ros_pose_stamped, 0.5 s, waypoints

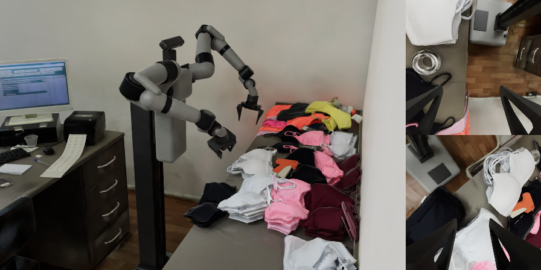R 332 -132 183, 0 51 -86, 56 71 42, 50. L 301 359 171, -12 -20 -97, -99 -8 14, 89. Base. Camera 818 -1666 849, -33 88 -34, 93 35 0
right_pose: {position: {x: 0.3318, y: -0.1324, z: 0.1833}, orientation: {x: -0.284, y: -0.922, z: -0.252, w: 0.080}}
right_gripper: {position: 0.0498}
left_pose: {position: {x: 0.3006, y: 0.3588, z: 0.1705}, orientation: {x: 0.736, y: -0.667, z: 0.025, w: 0.116}}
left_gripper: {position: 0.0891}
base: {forward: 0.0000, left: 0.0000, turn_left: 0.000}

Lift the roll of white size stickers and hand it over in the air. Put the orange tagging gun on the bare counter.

right_pose: {position: {x: 0.3319, y: -0.1324, z: 0.1833}, orientation: {x: -0.283, y: -0.922, z: -0.252, w: 0.079}}
left_gripper: {position: 0.0889}
base: {forward: 0.0241, left: 0.0059, turn_left: -0.005}
